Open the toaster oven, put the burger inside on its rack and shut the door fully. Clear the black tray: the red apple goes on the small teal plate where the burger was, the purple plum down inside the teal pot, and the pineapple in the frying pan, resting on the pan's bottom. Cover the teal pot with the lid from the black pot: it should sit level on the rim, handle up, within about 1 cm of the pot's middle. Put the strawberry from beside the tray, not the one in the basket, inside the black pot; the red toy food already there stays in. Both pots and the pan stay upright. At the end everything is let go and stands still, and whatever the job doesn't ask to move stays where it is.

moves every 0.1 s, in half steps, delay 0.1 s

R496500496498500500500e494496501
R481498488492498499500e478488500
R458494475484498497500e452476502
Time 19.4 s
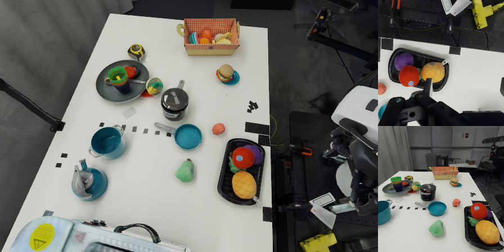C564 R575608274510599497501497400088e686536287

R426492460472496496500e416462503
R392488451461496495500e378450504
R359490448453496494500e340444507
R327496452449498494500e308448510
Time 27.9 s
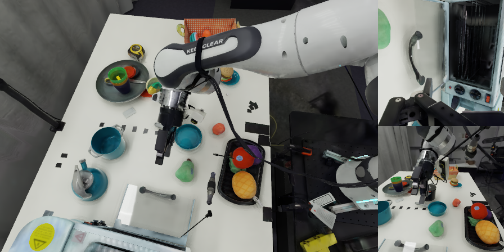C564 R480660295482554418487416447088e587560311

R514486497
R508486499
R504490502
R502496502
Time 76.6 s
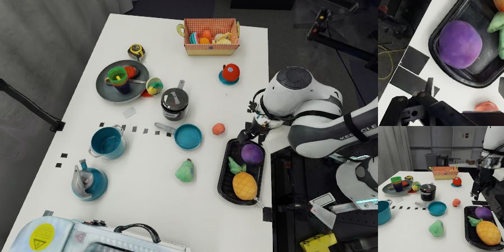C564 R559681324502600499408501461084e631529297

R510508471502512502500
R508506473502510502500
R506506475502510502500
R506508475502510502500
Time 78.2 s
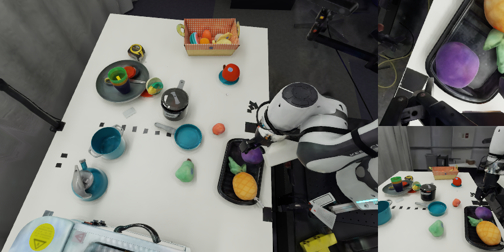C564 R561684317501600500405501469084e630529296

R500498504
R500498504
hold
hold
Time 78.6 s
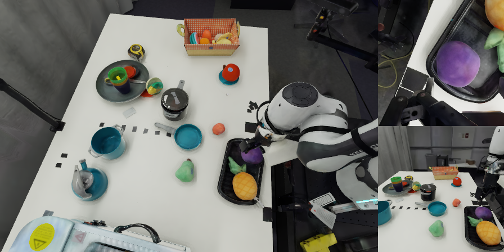C564 R561684318501600500405501469084e630529296

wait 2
R500504498500512500500
R504510498500528500500
R506516498500540500500
R508522495500546500500
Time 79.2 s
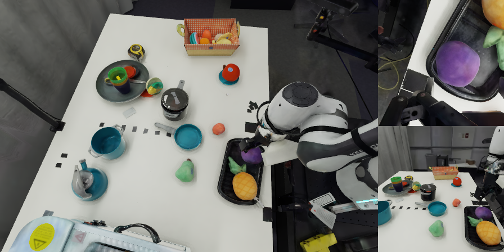C564 R561684317500600500402500479084e630529296

R510528495500548500500
R508532495500548500500
R508546495500542498500
R506560496500534498500
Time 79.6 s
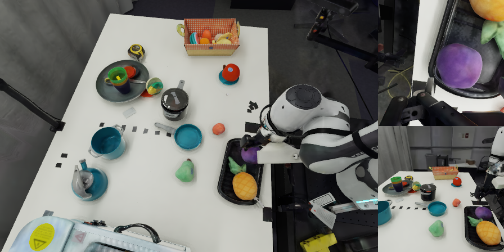C564 R562686317499600501400499502084e628530296

R504584496500522496500
R502602496498514496500
R502588496498508496500
R498566498
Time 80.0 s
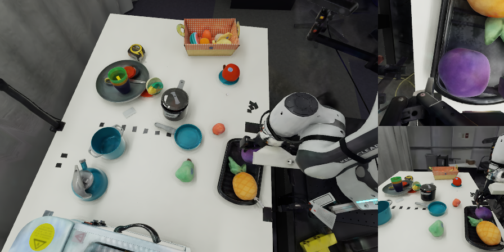C564 R564695316499600501401499511084e620532297

R494542504
R491522509
R491512507
R495510506
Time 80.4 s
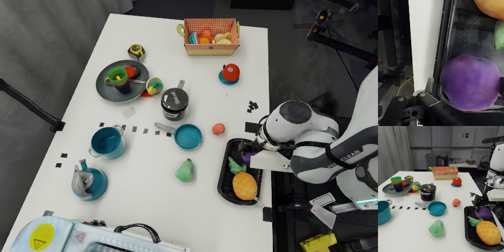C564 R563698316500600501401500512084e614535298

R496512504498500498460
R500512502498500498460
R500512500500500498460
R502508498500500498470
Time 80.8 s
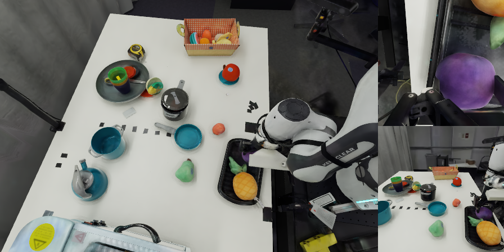C564 R562699317499600500401499512065e613536298

R504508498500500498474
R506506498500500498474
R506504498500500498474
R506504498
R506504498
R506504498
R506504498
R504464498502490500490
R504424498504478500490
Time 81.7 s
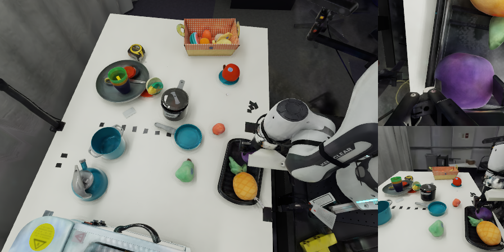C564 R562699317500600500401500511065e614535298

R498394498504464502490
R488366497504456506490
R486382495503468510490
R492410495503480510490
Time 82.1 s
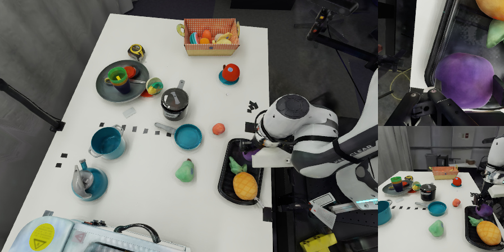C564 R561690317501600502400502493065e621532297

R504442496503490508490
R510466495501494506490
R512476497
R508476499
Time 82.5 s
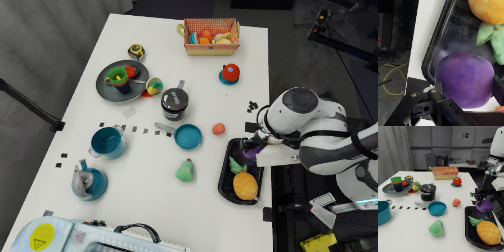C564 R561686317500600502401500489065e629530296

R504474500
R498474498
R496476496
R496484496
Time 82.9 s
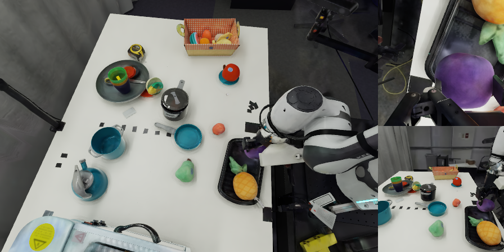C564 R561683317498600503401498488065e632529296

R498492498
hold
R498506502
R498508504
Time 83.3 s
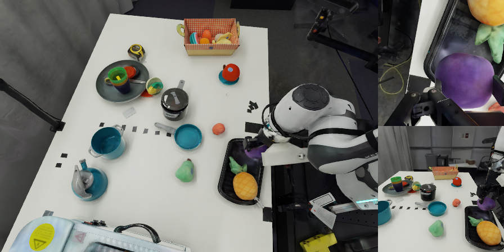C564 R561681316497600502401497488065e635528296

R498508504
R498508502
R498506502
R498506502
R498506502
R496506502
R496504502
R494502502
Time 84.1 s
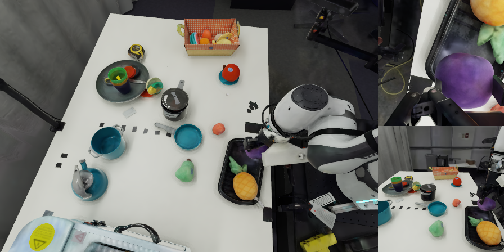C564 R562682316498600502401498488065e634528296

R492500503
R492498503
R472472502504484502490
R452446504506468503490
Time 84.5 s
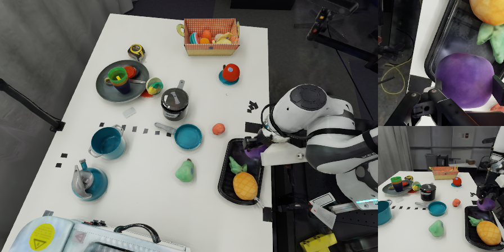C564 R561682317497600503401498487064e634528296

R432436504506458503490
R422432501504456504490
R429440496504460504490
R427452494502460504490
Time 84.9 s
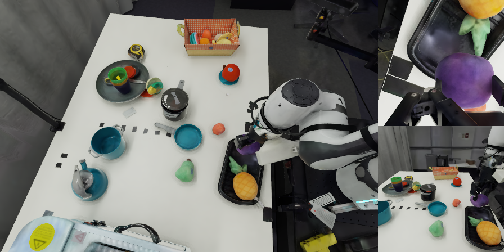C564 R549675319494600506406497467064e634528296

R423462494502458504490
R433474494502464502490
R425486496502464502490
R417494495502460500490
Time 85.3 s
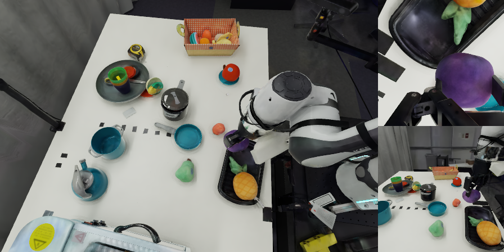C564 R539669319490599508414496449064e631529295

R431500494500468500490
R423504494502466500490
R415506493502464500490
R423504492500468500490
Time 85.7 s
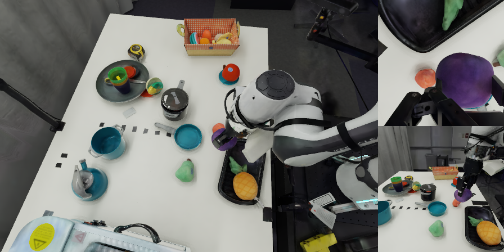C564 R528669320488599509425497433063e624531295

R413502493500466502490
R409504494500462502490
R419502493500466502490
R413502495500464502490
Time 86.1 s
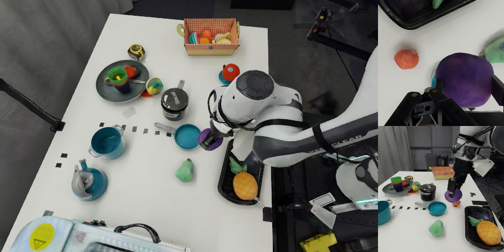C564 R516669320485598509439498421063e616534295

R409502498500462502490
R420502499500468502490
R416502501500466502490
R410502502500462502490
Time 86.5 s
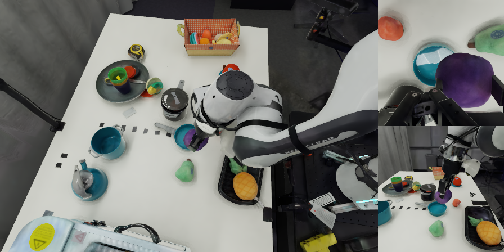C564 R504669321482598509455500411063e609538295

R422500499498468502490
R416500499498466502490
R409500498498462502490
R421500497498466502490
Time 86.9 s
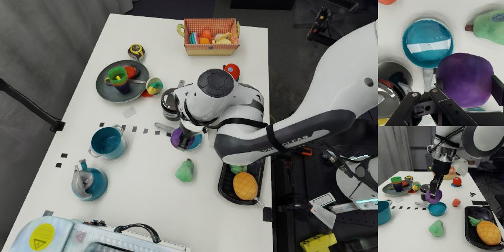C564 R492669322479597508473502404063e602542297

R415498497499476506490
R409500498497486510490
R401498496497490514490
R393498497498494518490
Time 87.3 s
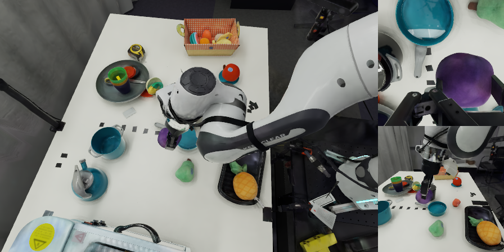C564 R481669322475597507483503402063e596547298

R388496499498496522490
R386498500498498522490
R410498500496500518490
R410498500496500518490
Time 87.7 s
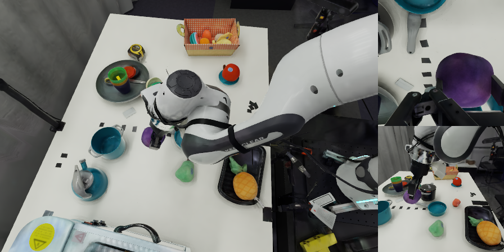C564 R466669323467594509484503401062e589553299

R404494498496500520490
R394492499496500524490
R411494497496500520490
R410496500496500520490
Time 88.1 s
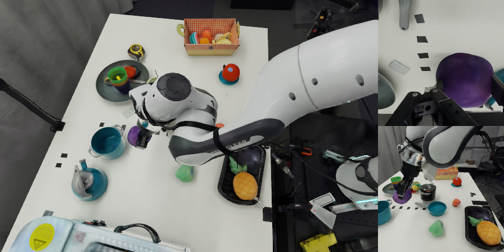C564 R454668323458590509485503401062e584560300

R406494500496500520490
R402492500496502522490
R410492500496502520490
R422500499496502518490
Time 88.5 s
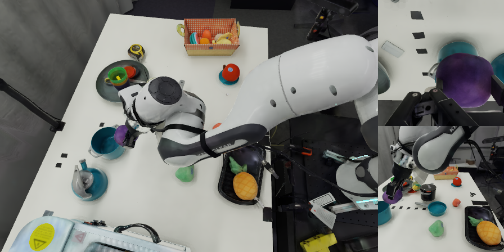C564 R443668324451587510485503401062e579567300

R432504498495502516490
R442506497495502514490
R450504496495502512490
R455502496495502510490
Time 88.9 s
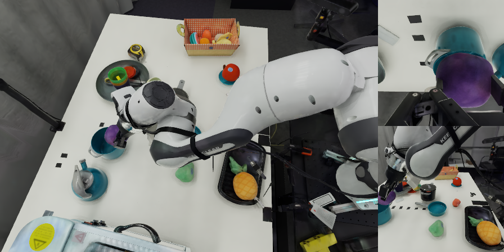C564 R436670325447584511485503401062e576574301

R461498495495502510490
R463496495495502510490
R465496495495502510490
R467498495495502510490
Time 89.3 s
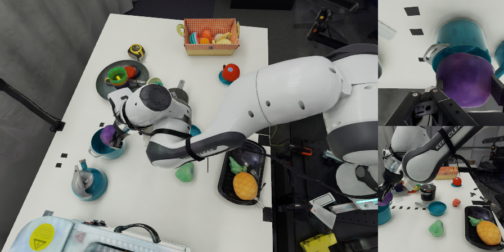C564 R433671325445583511485504401062e574578301

R471498494495502508490
R477496494493504507490
R483492493493504507490
R485490493493504507490
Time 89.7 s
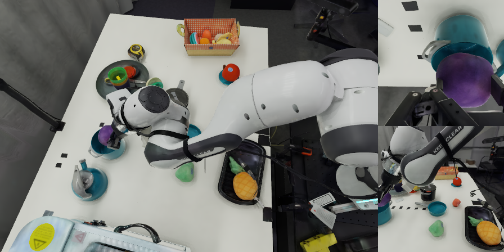C564 R430672325444582511486504401062e573580301

R489490493492504505490
R489490493492504505490
R491492493494502504490
R494496495
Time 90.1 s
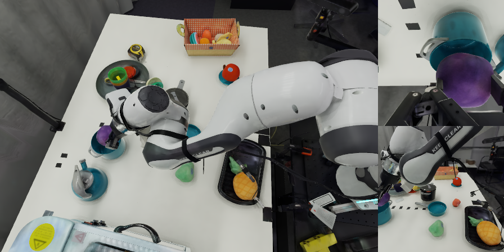C564 R429671324443581510484501401062e573580301

hold
hold
hold
hold
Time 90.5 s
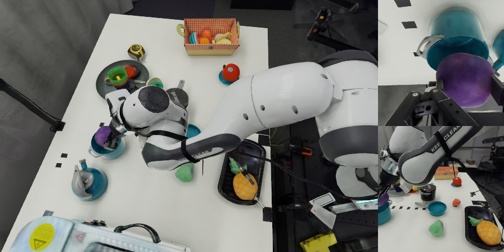C564 R429671324442581510484500401062e573581301

hold
hold
hold
hold
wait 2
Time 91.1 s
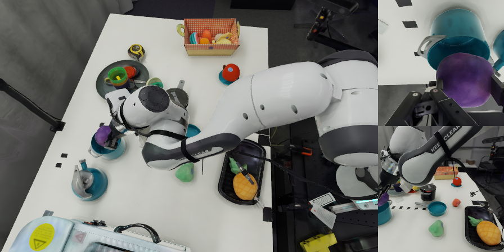C564 R429671324442581509484500401062e573581301

hold
R474510504
R447522508
R445524511
R445544511
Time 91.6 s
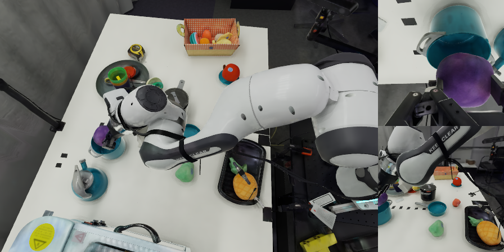C564 R425672325442581509484500401062e572586301

R451560508
R464572505
R472578502
R480574500
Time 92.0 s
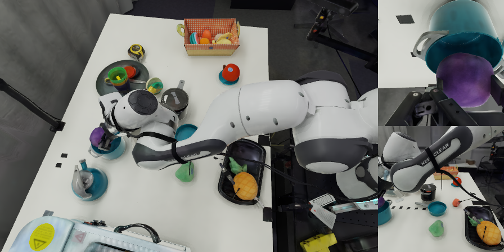C564 R420681326442581509484500401061e569600302

R486568499
R488554497
R492542497
R494524495
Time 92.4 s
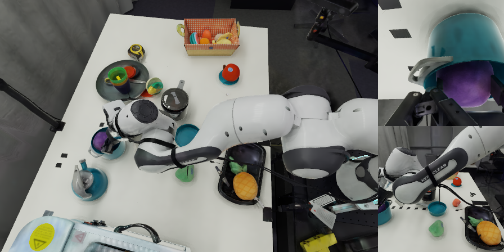C564 R419691327441580509484500401061e568611302

R496510494
R498502494
R498498494
R499498494
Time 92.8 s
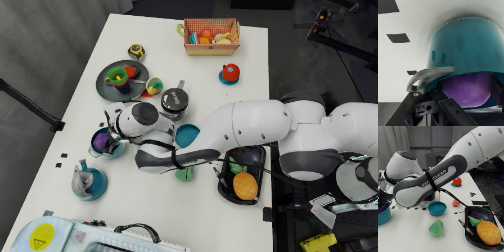C564 R419692327441580509484500401061e569615302

R499500494
R500504496500500498514
R502506496502500500505
R500504498502500500505
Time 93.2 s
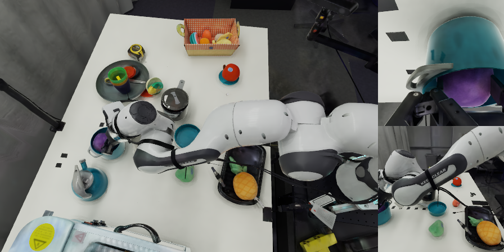C564 R418692326442581509484500401066e569616302

hold
hold
hold
hold
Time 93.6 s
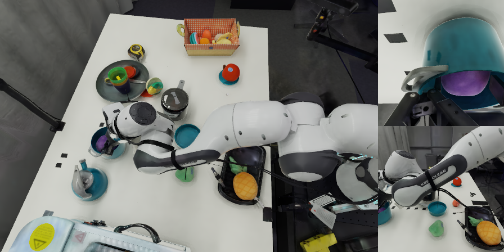C564 R418692326442581509485500401066e569615302

R500500500500500500500
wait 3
R506468499
R510436499
R528404496500500500487
R550384494500500496487
R575374490499500492472
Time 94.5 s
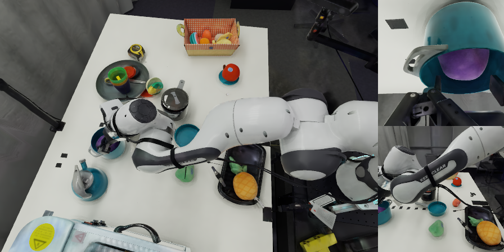C564 R417682326439578510484500401054e569607302

R595374488499500490483
R589412486499500490485
R577454488499498490500
R561488489499498490500
